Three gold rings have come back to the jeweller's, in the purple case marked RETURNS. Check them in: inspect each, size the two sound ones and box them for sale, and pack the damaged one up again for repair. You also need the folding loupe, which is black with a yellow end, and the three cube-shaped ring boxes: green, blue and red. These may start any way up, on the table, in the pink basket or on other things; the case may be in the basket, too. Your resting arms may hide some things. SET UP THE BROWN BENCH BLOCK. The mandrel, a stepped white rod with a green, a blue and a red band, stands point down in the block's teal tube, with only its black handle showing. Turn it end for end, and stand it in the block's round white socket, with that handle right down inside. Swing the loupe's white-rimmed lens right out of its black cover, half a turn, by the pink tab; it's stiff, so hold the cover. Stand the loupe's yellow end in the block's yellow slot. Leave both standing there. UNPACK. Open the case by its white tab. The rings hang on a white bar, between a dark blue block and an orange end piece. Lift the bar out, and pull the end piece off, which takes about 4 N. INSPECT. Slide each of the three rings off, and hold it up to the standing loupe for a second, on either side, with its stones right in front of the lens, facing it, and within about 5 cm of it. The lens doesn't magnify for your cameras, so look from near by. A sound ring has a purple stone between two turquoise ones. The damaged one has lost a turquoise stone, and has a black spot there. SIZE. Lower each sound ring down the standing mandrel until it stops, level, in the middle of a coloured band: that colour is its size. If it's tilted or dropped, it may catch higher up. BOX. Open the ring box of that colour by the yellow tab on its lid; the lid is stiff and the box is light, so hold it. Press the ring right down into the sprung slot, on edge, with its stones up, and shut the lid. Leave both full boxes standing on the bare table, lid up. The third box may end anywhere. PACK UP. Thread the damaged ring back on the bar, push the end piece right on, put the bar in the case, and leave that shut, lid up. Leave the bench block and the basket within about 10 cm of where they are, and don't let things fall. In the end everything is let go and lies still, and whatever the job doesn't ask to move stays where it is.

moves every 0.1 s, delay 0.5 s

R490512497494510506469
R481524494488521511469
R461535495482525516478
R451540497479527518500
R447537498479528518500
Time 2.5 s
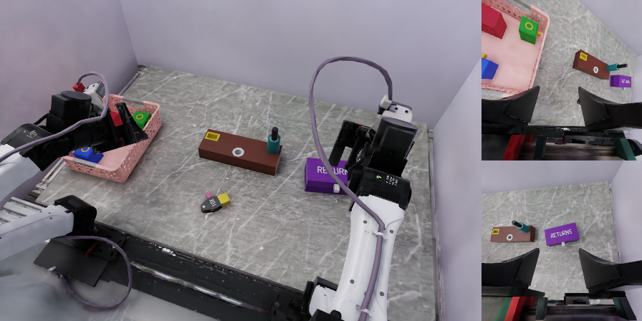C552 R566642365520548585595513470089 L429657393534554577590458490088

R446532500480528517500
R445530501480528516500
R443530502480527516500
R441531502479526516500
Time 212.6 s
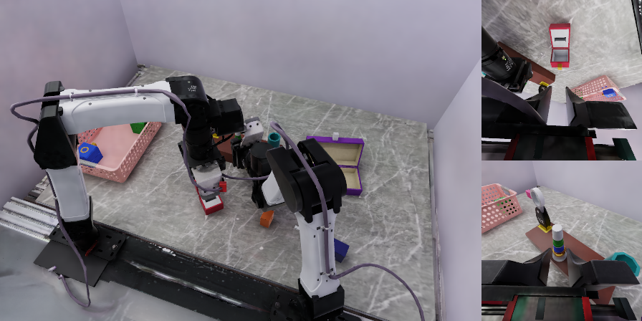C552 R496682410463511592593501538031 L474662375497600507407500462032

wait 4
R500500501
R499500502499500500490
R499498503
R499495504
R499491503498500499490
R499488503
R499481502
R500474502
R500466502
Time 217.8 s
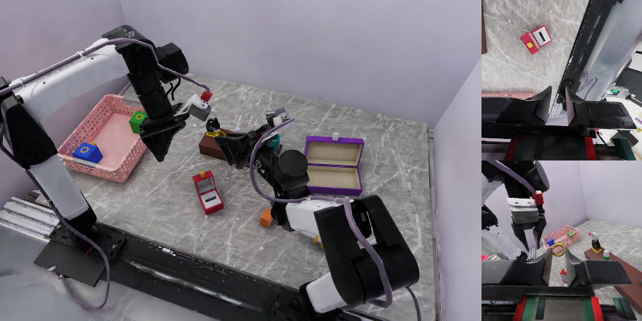C552 R487637377432475569559538572028 L456646367534585461502458409032

R500503501 L545478535465464493500
R500502501 L542479535467466493500
L539480536469469493500
L533483533473473494500
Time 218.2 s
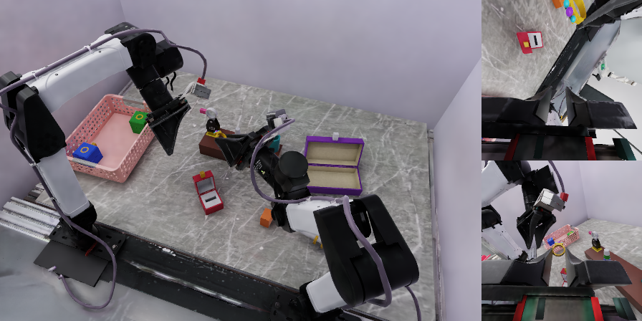C552 R487638377432475569559538571028 L461644369548574453530436430032

L528489529476476495500
L520495522482484496500
L514496517489490495500
L509492513496495494500
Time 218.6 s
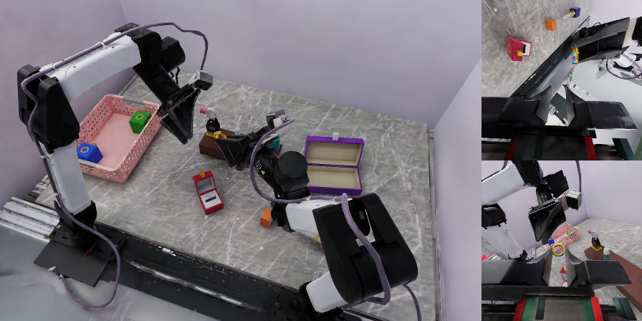C552 R487639378432476569559539571028 L472640377567557452550418473032

L506494511499497494500
L504496510500498495500
L503497509500499495500
L502498508500499496500
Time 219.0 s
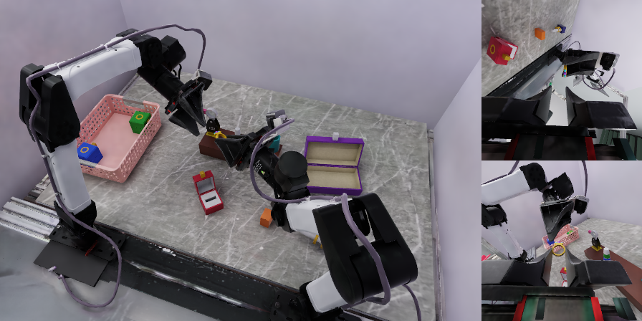C552 R487639378432476569559539571028 L478638382576548456554416501032

L502499505500500497500
L502501503
L502502502
L501502501
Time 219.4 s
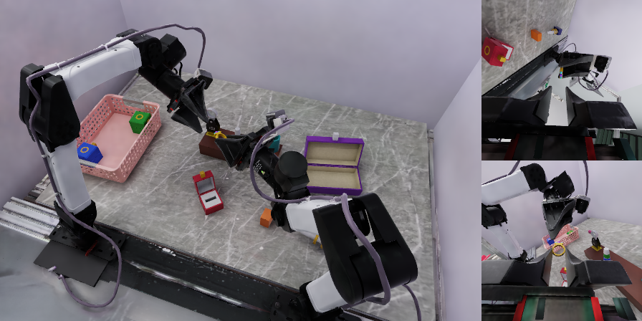C552 R487639378432476569559539571028 L480637384579545458552415506032

hold
hold
hold
hold
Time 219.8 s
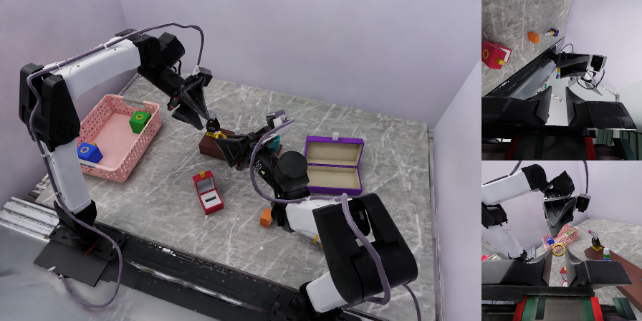C552 R487639378432476569559539571028 L481636385580542458549413507032

hold
hold
hold
hold
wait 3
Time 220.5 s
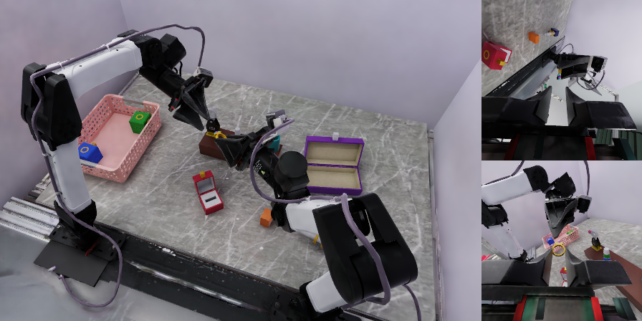C552 R487639378432476569559539571028 L481637386580542458549413507032

hold
hold
L507504497501500500500
L513507495
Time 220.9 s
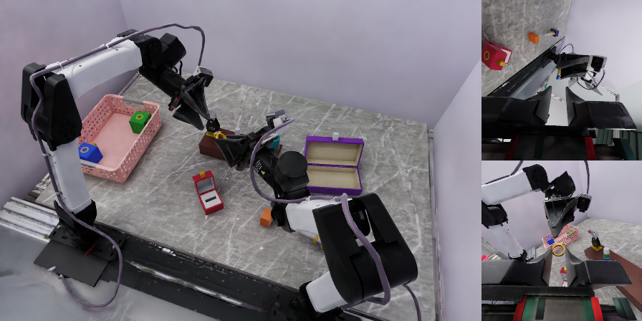C552 R487639378432476570559539571028 L481636386580542458549413506032

L516509494502501500500
L515510494
L512510493
L510511495
L508513494
L508511494
L508509494
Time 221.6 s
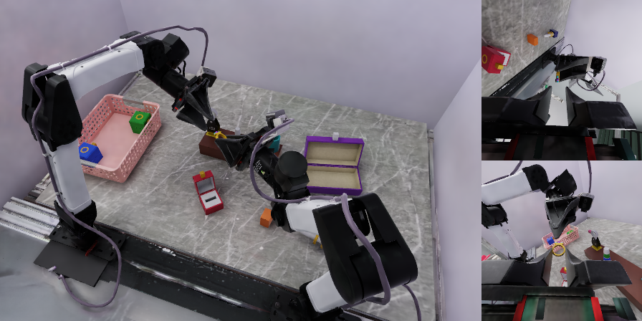C552 R487639378432476570559539571028 L483637385580541457548412505032

L507507494502499502500
L506505494
L503504495
L501504497
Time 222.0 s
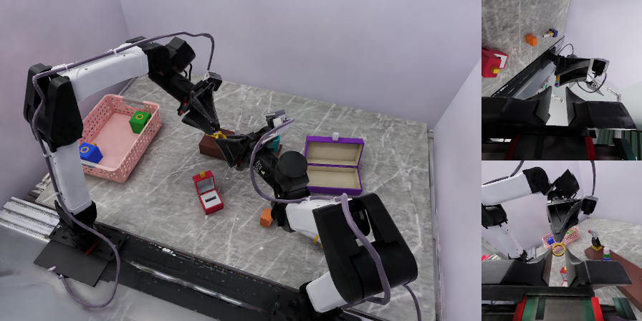C552 R487639378432476570559539571028 L486639383580541456548412505032

L500504498
L500503498
L500503498
L500502497
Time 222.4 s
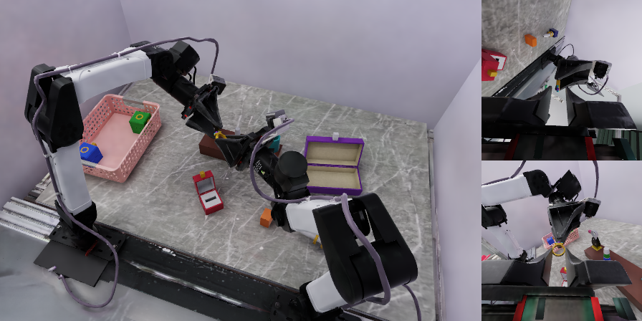C552 R487639378432476570559539571028 L488640382580541456548413506032

L500500498
hold
hold
hold
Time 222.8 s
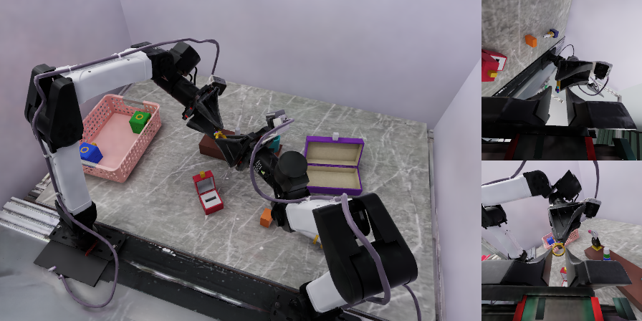C552 R487639378432476570559539571028 L489641382580542456549413506032

hold
hold
L500501500499501500468
L500501500499501500468
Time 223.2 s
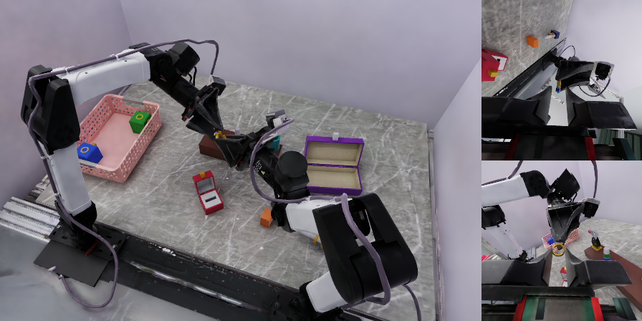C552 R487639378432476570559539571028 L489641381580543458549413504032

L500501500499501500479
L500500500499501499494
L500500500499501499494
L500500500499501499494
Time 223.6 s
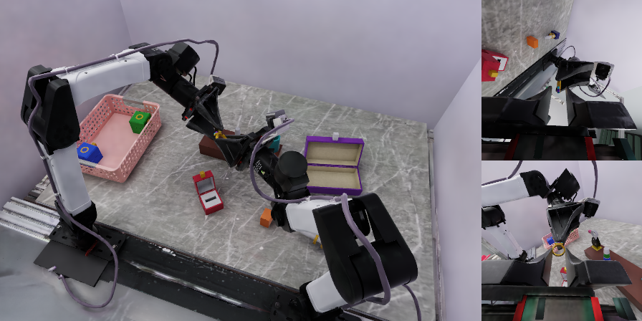C552 R487639378432476570559539571028 L489641382580543458549413504027

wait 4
R500500500500500500522
R500500500500499500522
R500499500500499500521
hold
hold
hold
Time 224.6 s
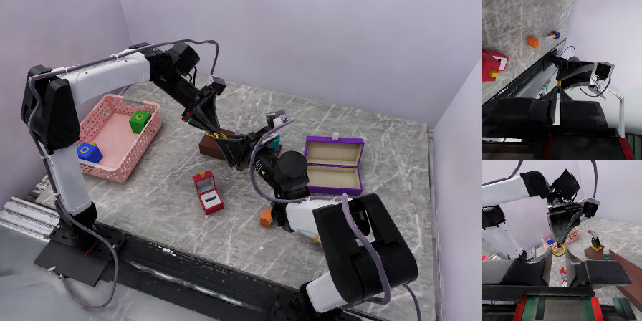C552 R488639378432476570559539571028 L489641382580543458549413504007

hold
R506499492
R512500483498500500500
R526499485498504500500 L495513499512503508494
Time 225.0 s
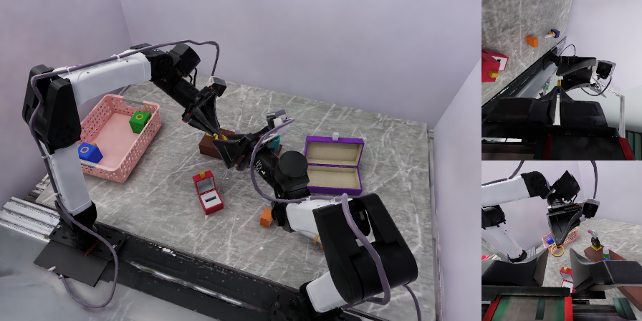C552 R488639378432476570559539571048 L488641381579542456548413504007

R537505489497507500500 L490528497525508515494
R548512504495513499500 L489538496537512520494
R554520514493516499500 L488546495543515523494
R556522518493518500500 L488547496545516524494
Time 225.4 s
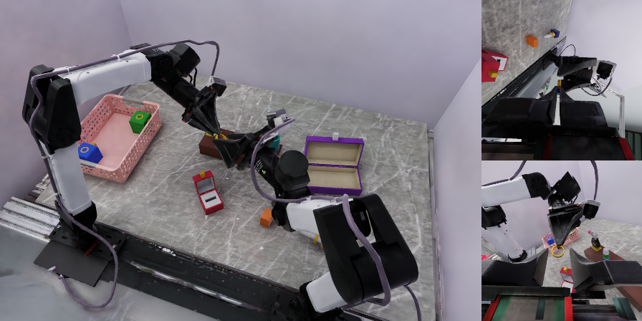C552 R488638377432475569559538571048 L489641381579542456548413504007

R556521519493518500500 L486544500547516524494
R549520516494516501500 L486538503548516523494
R542519515494514501500 L485533505549515521494
R525519510494508501500 L485529505550515520494
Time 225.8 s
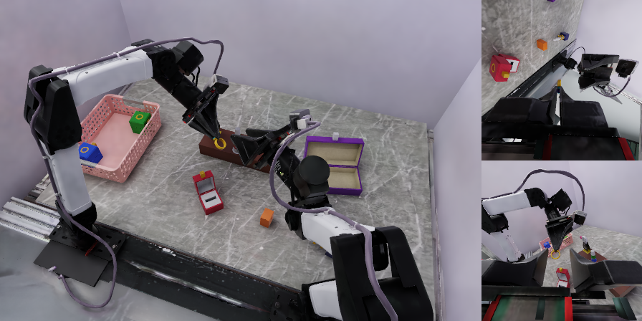C552 R501632376440470574566535567048 L488645379572556460555418484007

R512518507494504501500 L484527506551514519494
R504516504495502501500 L487526508551514518494
R501515503495501501500 L489525510551514517494
R501515503495501501500 L492526508547513514494
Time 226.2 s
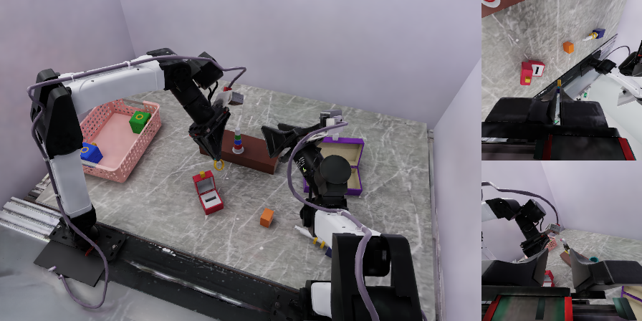C552 R519632382456471585577535553048 L488658374552582474563443446007

R501515503495501501500 L494526506544513512494
R501514502496501501500 L495524507532509507494
R501512501496501501500 L497522509523505504494
R501509500 L497521514515501501494
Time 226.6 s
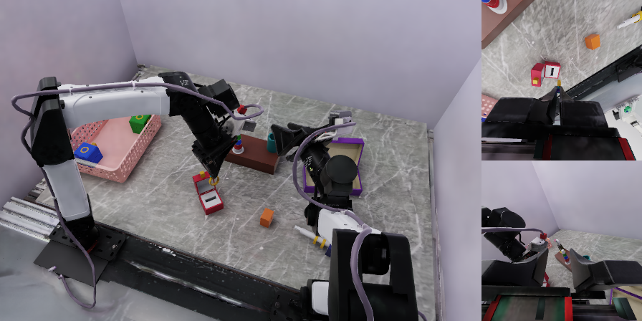C552 R523633383460472587580536548048 L485668368532595500555481419006

R501505500 L496522516511499501494
R501503500 L496517515510499501494
L497511514509499501494
L498506513509499500494
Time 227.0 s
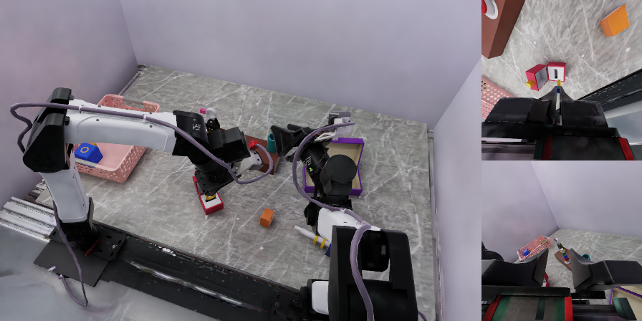C552 R524635384460474588580537548048 L483679362522595523540513409006

L497504513509499501494
L495504513508499501494
L495504513508499502494
L495503512507499502494
